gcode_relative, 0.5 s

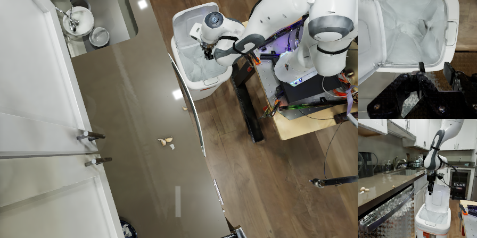R 387 -211 -108, -2 -1 -100, 0 100 -1, 38. Camera 668 222 1149, -4 -11 -99, -95 30 0

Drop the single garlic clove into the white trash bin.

G91 G1 X36.9 Y46.4 Z95.0 A0.2 B0.1 C-10.7 S37.9
